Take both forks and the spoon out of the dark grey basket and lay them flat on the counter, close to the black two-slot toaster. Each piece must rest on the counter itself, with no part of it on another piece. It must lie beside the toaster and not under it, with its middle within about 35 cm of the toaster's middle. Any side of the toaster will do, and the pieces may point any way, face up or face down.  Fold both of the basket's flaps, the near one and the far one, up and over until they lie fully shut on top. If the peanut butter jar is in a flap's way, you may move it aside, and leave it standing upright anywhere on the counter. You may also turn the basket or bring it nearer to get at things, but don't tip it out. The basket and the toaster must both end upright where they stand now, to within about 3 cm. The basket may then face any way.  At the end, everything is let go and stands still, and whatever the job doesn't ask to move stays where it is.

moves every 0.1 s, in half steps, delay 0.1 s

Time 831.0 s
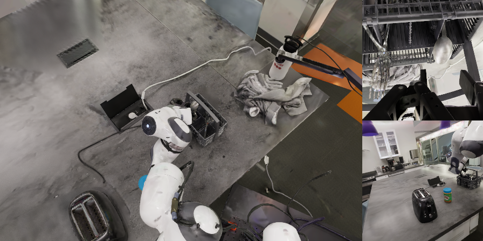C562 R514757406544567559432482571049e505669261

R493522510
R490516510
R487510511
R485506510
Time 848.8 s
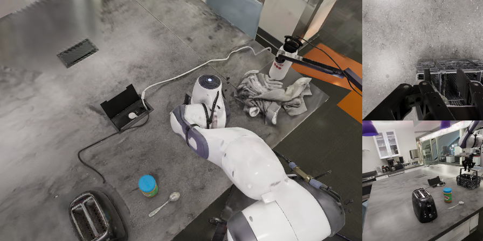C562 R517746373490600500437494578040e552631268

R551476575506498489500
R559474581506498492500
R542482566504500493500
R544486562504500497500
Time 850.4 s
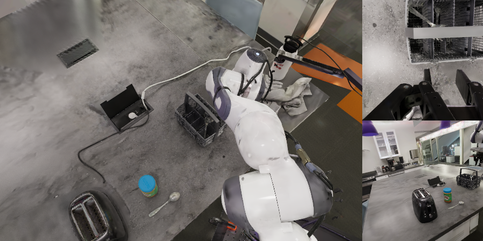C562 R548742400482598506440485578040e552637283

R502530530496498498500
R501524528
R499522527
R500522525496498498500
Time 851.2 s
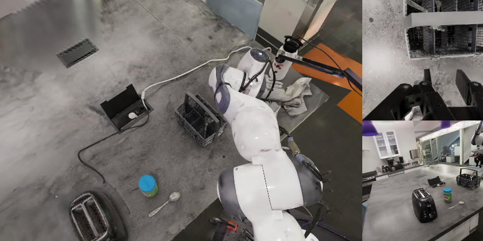C562 R550747403481598504440485578040e550641288

R490510515
R491510513
R493510512
R496510512
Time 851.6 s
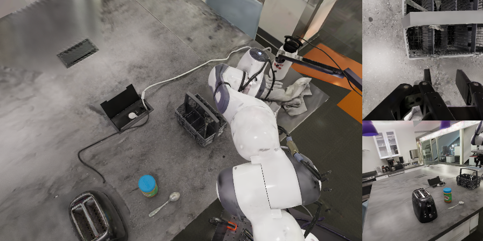C562 R550748404481598504439486578040e550642289

R497508510
R499504506
hold
hold
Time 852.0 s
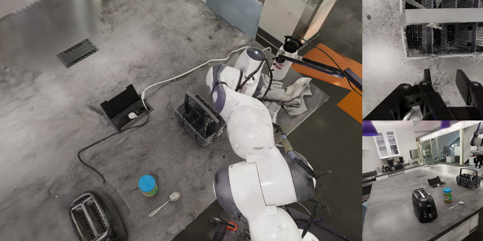C562 R549749406483598503438487578040e549644291

R499496497
R500496496
R500498496
R500498496
R498498495
R498498495
R498498495
R498498495
R484514483496498507500
R470528471492494511500
R460542460488490514500
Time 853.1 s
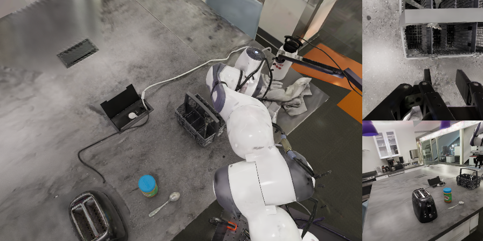C562 R549750405482598502439487578040e548644291

R460548460488486514500
R472538472492488511500
R479536480493490510500
R483536484494492508500
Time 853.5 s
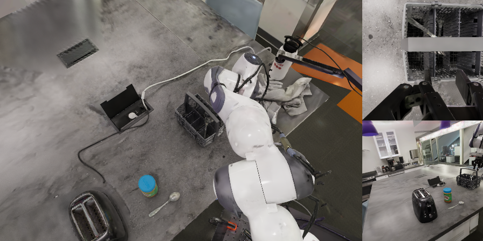C562 R542755399474596495437487576040e549645292

R485538485494492508500
R491534491495492504500
R494534494495494504500
R495530497496496503500
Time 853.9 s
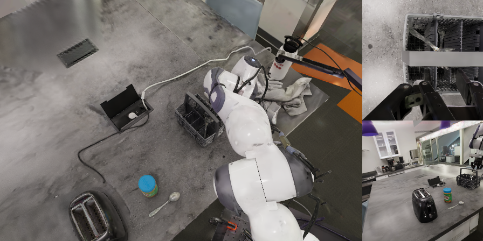C562 R539758397471595491436487576040e549645293

R496530498498496504500
R496530500498496504500
R496530498498496504500
R498530499496496503500
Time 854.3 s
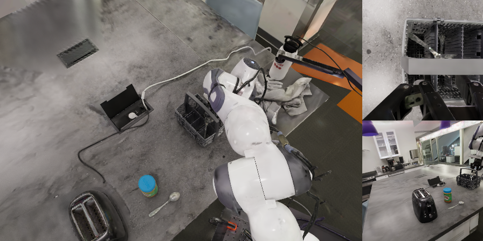C562 R537761395468594490436487576040e549646294

R502526501
R503522504
R505518507
R505514507
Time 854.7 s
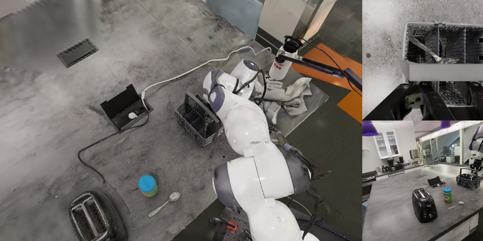C562 R536763394467594488436487576040e549647295

R505512507
R505508507
R502504505
hold
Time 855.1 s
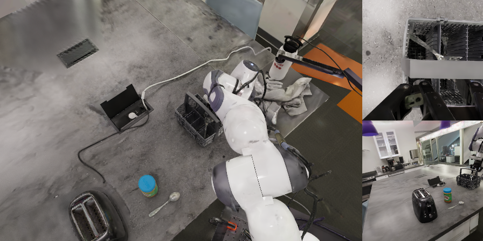C562 R537764395468594488435488575040e548648296

hold
hold
hold
hold
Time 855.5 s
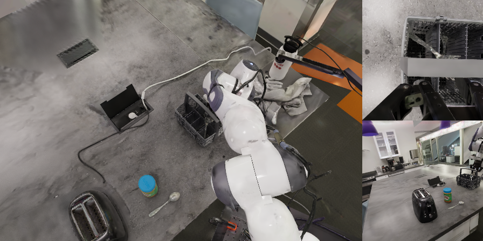C562 R537764396468594488435488575040e548649296

hold
R501500498499500502461
R501500498499500502461
R501500498500500500464
R500500500500500500474
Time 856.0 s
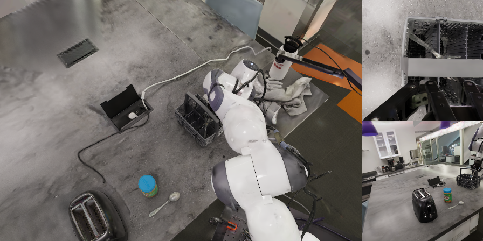C562 R537764396467594487435487575026e548649296

R501500498500500500474
R501500498500500500474
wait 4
R501484503501498494490
R503468506502498488490
R506450510505498482490
R508434511505500478490
R510414510507502474490
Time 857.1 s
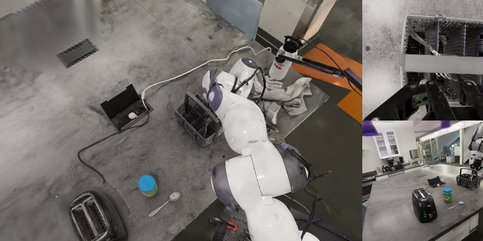C562 R537762397471595488433489574026e548648295

R513402509507502474490
R517390507509502475490
R519384503510502478490
R524376502510504478490
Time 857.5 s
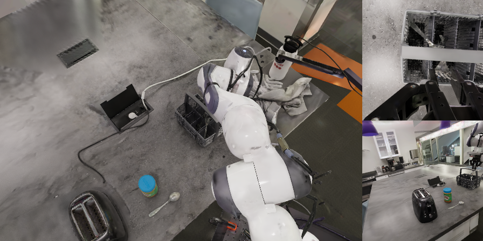C562 R539749400481598492431493572026e548644291

R527372501511504479490
R532380499519506474490
R538392497524506468490
R528428494519504474490
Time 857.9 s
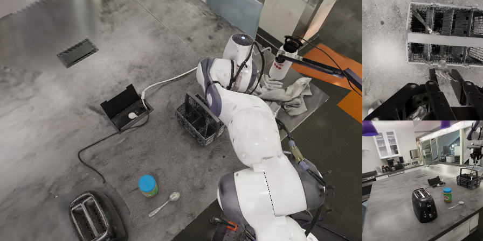C562 R543732401492600499431495572026e550639284

R514462494516504483490
R506488494509504491490
R507498499507504495490
R504498500507504495490
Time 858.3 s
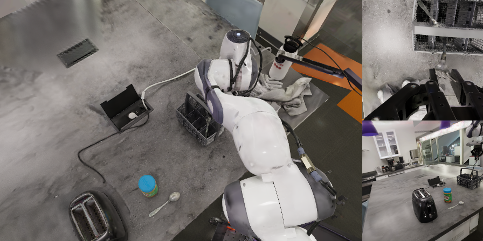C562 R545725400500600504431497572026e552635279

R504496502506504497490
R500494500505502498490
R498494499
R501494498
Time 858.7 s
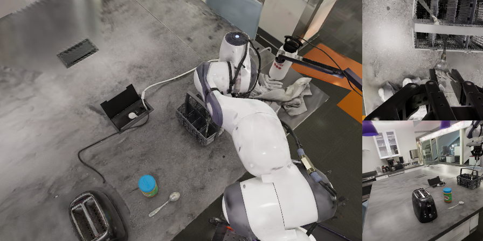C562 R546725401502600506431497573026e552635279

R501496498
hold
hold
hold
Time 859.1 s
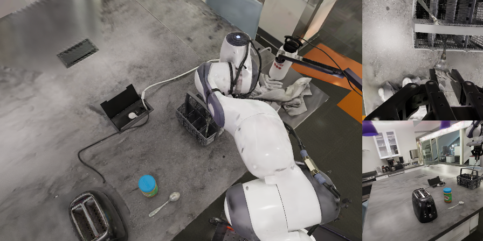C562 R546725400501600507432496573026e553634278

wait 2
R518500480489500487490
R536498458476500478490
R550498436466500470490
R556492430462502466490
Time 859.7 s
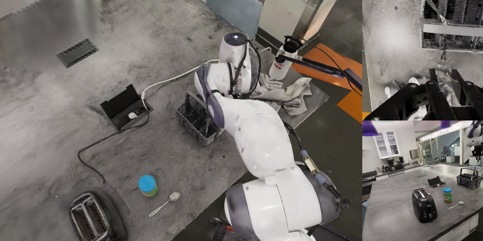C562 R550725395508600499431506572026e553634278

R545498424460502469490
R532510419457502475490
R519512435465500481490
R496524444469500495490
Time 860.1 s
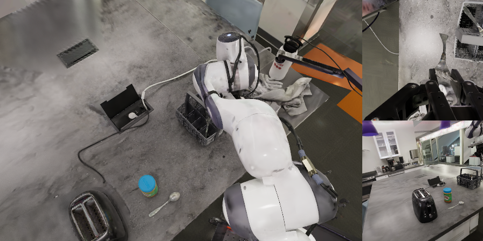C562 R555726383519596481433527569026e552635278

R475534446474500506490
R456542438473500517490
R460536452479500518490
R457540450479500523490
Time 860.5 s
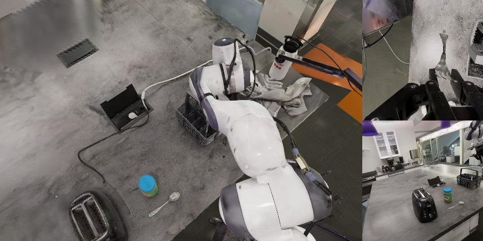C562 R551731375517594472433532567026e550636279

R450542449480500530490
R440548438477500535490
R453536452482500529490
R453534448482500529490
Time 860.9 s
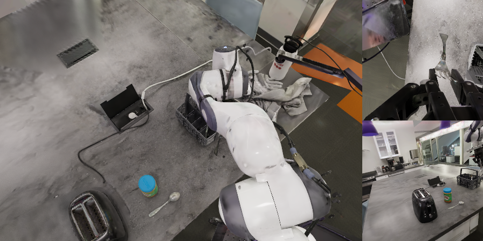C562 R546738370508593465430530565026e550636279

R446536444483500532490
R436542437480502537490
R451530451486502531490
R452532450485502533490
